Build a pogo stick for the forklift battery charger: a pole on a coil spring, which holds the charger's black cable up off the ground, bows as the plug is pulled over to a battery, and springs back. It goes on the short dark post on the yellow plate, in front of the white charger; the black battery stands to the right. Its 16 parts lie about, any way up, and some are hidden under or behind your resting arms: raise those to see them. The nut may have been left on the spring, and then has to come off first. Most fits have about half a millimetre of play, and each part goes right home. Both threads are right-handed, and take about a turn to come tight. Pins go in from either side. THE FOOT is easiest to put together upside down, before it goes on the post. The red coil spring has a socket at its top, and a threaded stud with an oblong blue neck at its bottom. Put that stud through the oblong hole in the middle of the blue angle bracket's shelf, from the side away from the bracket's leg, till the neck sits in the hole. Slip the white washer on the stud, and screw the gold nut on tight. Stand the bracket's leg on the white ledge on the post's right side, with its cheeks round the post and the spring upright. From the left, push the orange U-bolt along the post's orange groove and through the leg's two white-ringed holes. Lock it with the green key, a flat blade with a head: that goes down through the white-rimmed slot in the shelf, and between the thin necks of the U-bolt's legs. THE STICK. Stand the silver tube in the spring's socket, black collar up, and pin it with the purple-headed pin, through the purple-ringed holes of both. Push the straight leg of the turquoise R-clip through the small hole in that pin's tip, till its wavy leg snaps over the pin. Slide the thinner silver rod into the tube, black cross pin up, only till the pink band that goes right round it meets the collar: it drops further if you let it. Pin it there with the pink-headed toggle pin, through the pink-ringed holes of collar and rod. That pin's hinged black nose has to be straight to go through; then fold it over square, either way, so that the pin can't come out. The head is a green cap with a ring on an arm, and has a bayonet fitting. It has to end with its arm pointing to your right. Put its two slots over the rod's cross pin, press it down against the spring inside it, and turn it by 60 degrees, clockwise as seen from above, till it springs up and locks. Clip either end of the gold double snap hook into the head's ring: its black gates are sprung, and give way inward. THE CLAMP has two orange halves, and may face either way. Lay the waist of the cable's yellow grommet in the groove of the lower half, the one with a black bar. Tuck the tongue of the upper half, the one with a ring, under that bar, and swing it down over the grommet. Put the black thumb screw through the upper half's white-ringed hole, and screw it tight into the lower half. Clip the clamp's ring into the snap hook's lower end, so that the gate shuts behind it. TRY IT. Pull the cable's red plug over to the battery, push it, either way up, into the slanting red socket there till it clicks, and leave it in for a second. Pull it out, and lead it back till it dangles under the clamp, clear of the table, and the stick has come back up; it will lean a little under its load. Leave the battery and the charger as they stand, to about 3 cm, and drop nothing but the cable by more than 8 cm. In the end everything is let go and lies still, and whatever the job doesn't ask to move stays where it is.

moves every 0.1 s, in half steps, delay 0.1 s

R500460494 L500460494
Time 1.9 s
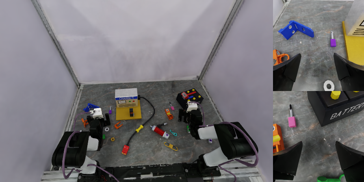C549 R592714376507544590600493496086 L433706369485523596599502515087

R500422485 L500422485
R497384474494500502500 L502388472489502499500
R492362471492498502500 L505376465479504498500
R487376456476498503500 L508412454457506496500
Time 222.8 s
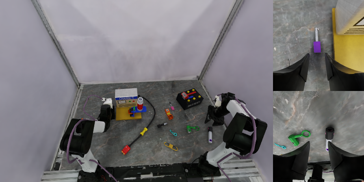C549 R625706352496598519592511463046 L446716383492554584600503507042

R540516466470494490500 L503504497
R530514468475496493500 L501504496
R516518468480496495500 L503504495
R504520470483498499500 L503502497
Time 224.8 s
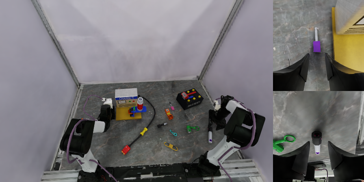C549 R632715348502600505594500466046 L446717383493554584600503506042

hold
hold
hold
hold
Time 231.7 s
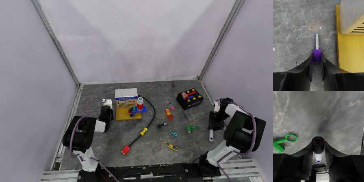C549 R628713347502599515594503466027 L444720382491554584600508506019

R393424520529460527490 L518390497554550534490
R393430520529458529490 L527376509562554534490
R392432521529458529490 L537362519568556534490
R391428525534456530490 L545348527573556535490
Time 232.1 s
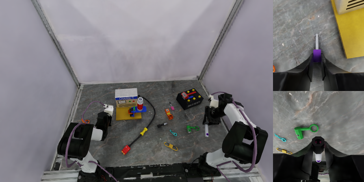C549 R616702351492596528597514481027 L442720374497550586597522491019

R392424529536456529490 L551336531578558534490
R394422531537456529490 L556324534582558532490
R393420533539456528490 L559322531584558532490
R393420533539456528490 L565324529585558534490
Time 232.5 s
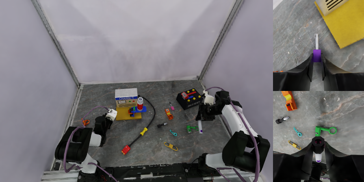C549 R601692354474588539596527503027 L445716371511541590587539471019

R394420535539456528490 L569326524585560534490
R395418539541456528490 L575326520583560534490
R396416543543458527490 L578326517581562535490
R394414545548458528490 L580326517581562535490
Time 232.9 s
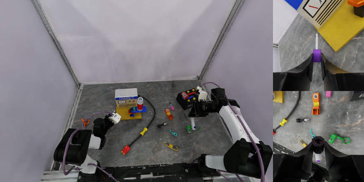C549 R584682357454577545589536528027 L452707371531528591568560458019

R394410545548458528490 L582332512581562535490
R394408545548458530490 L584340511580560533490
R394406545548458530490 L585338513582560532490
R394408545548458530490 L588334516584560532490
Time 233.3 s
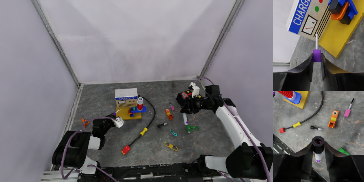C549 R569673361438563547577538551027 L460701370550522584546575453019

R394408543546460530490 L589332520587560533490
R394406543547458532490 L590338518585560534490
R394410545547458532490 L593352513581562535490
R395416547544458531490 L592368509575562535490
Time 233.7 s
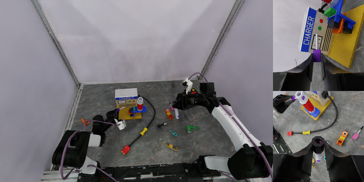C549 R555663364423546544562534571027 L468692373566514574523590463019

R396420545544460529490 L592378509571562536490
R403424540541462528490 L591392505562552528490
R412426536541464526490 L589404499554544520490
R420428533538466524490 L571414494545532510490
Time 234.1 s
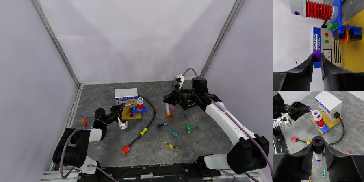C549 R540655369412530536544528585027 L478686376579514560500597477019

R424432532536468523490 L548416494538524502490
R425436528536468523490 L531410499537516498490
R424440526536468523490 L526404503536514494490
R424442526536468523490 L524402504535514492490
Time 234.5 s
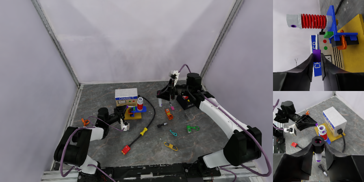C549 R530648372405518526530519594027 L482688374582518555493598479019

R426442525535468521490 L524400504535514492490
R426442525535468521490 L521406502533512492490
R428444523535470521490 L516424497529508494490
R427446521535470521490 L509442495524506495490
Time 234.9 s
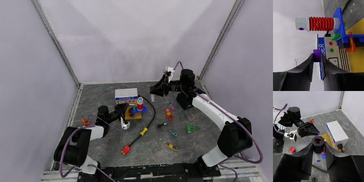C549 R519641376401506515515509598027 L485681375584513552494599486019

R428450519535470521490 L504464499515502496490
R439478518530474518490 L499482502508500498490
R449504517527478515490 L497492503
R467530516515484510490 L497498503
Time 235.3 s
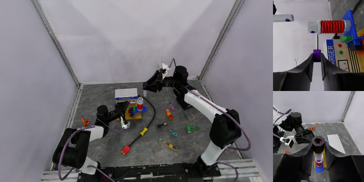C549 R509636378400497502502497600027 L486675375586506551495600495019

R480542516507490504490 L497502503
R489532512505494503490 L497502503
R494524508 L497502503
R493520506 L497502503
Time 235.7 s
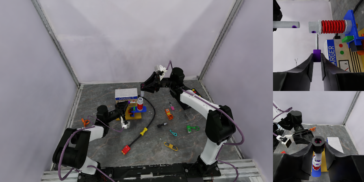C549 R506639379400494496497492600027 L486675375586506550496600496019

R494524508 L497504503
R494526508 L497504503
R494526508 L497504503
R496526507 L498504501
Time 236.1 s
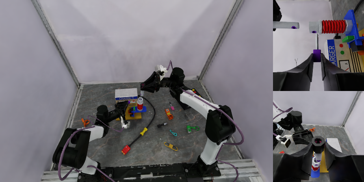C549 R506639379400494496496490599027 L486675375586506551496600496019

R497522505 L498504501
R498512501 L500506500
L498506501
R499496498 L500506500
